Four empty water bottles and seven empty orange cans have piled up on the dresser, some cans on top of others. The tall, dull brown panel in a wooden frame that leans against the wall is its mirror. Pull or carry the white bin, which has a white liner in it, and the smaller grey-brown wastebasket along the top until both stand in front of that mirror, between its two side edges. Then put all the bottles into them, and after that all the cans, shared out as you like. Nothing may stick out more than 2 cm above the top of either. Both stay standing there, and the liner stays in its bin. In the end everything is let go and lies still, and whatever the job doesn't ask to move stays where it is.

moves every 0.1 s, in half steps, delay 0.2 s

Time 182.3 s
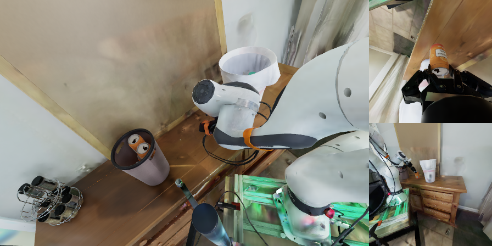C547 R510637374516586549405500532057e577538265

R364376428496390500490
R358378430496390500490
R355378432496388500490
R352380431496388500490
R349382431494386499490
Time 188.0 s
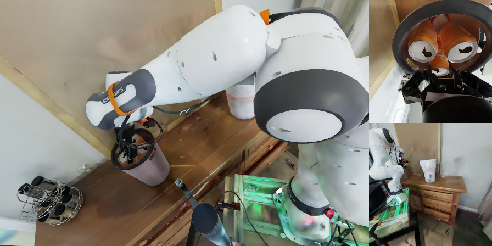C547 R404626329465587465571500430057e533540304

R490502504
R492502502
R492502502
R492500502
R494500501
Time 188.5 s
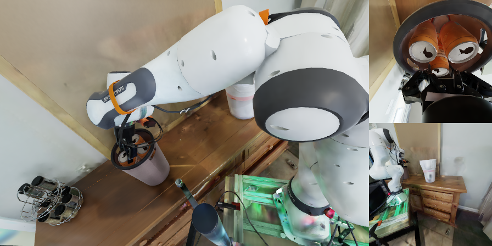C547 R403626329465586464571500430057e533540305

hold
hold
hold
hold
hold
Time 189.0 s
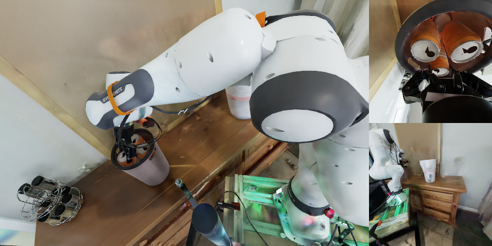C547 R402626330465586464571500430057e532541305

R503498498500500500515
R503498498500500500515
R503498498500500500515
R503498498500500500508
hold
hold
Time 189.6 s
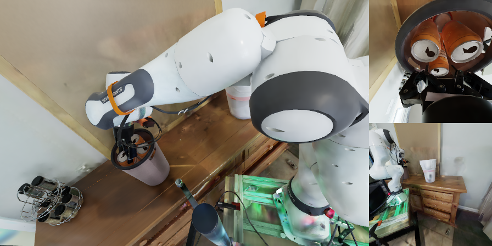C547 R402626330465586464571500430072e533540305

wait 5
R507464500502502496500
R508428502505502492500
R521382508518510480505
R534348517528516466505
R544330522538524455510
R547328523542528450506
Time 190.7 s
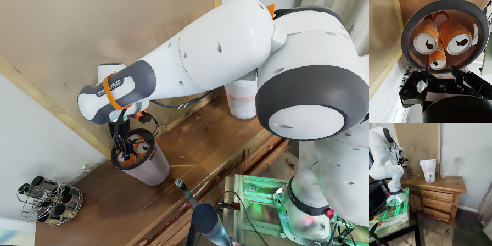C547 R406610330472592472570499428077e535539304

R538356528542528453510
R525388529538526458505
R503440528529520471505
R486482527519514481500
R478508525514510489500
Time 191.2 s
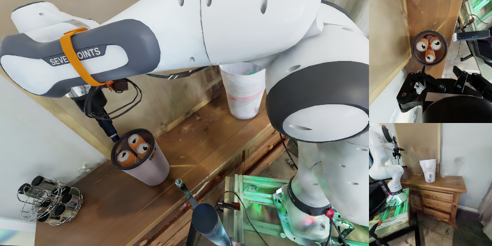C547 R416584331491599490562498421088e535539303

R481514523511508491500
R488510522510508494500
R491504520509508495500
R492500514507506496500
R494498509503504498500
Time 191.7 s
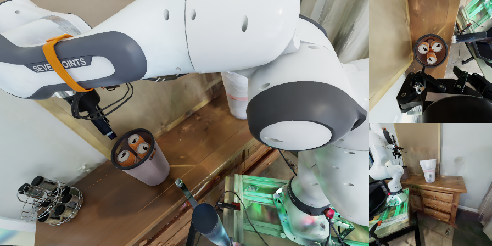C547 R413585333495600495559499419088e529542303

R495498503
hold
hold
hold
hold
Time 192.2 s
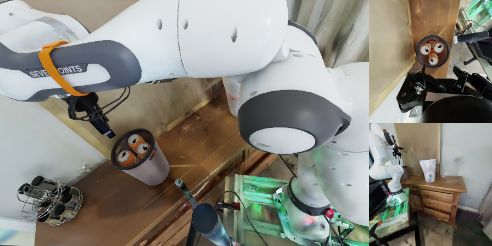C547 R412585334496600497558500418088e527543303

R504500500
R503500498
R503500498
R503500498
R503500498
R503500498
R503500498
R503502498
R503502498
R503502498
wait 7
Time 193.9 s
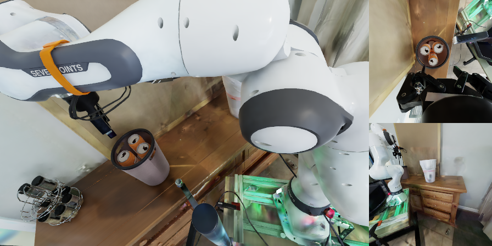C547 R413585334496600496558499418088e527543303

hold
hold
R497500502
R497500502
R497500502
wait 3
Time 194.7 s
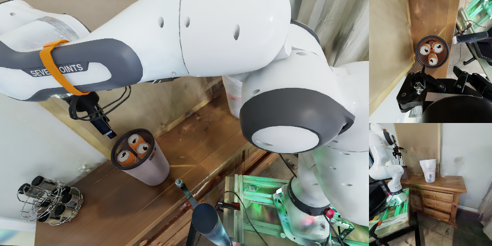C547 R413585334496600496558499418088e528543303

hold
hold
hold
hold
hold
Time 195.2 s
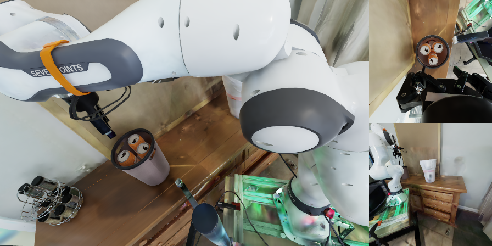C547 R413585334496600496558499418088e528543303

hold
hold
hold
hold
hold
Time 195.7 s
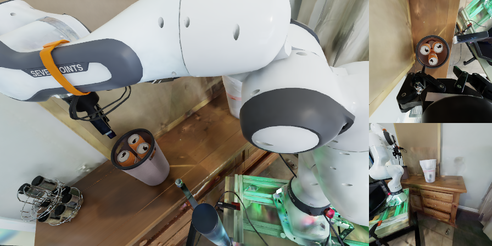C547 R413585334496600496558499418088e528543303

done
